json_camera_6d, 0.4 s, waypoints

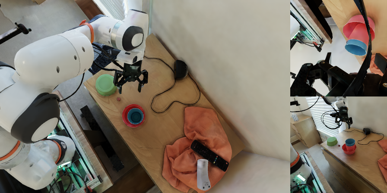R -70 -19 905, -14 84 53, 92 -9 38, 88. Camera 1065, 0 -16 -99
{"arm": {"position": [-0.070, -0.019, 0.905], "rotation": [-0.371, -0.539, 0.756, 0.919, -0.094, 0.384], "gripper": 0.088}}

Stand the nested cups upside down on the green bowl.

{"arm": {"position": [-0.041, 0.024, 0.950], "rotation": [-0.099, -0.153, 0.983, 0.971, 0.200, 0.129], "gripper": 0.088}}
